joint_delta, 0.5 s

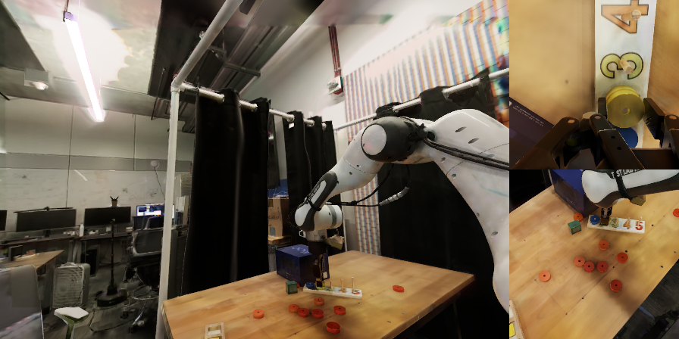R joints -8 25 1 -107 0 132 -48, 633 -77 36, 0 0 -100, -65 76 0, 35. Camera -84 503 379, 90 -40 14, -40 -92 -5

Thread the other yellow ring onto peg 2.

R501500499499497498500511
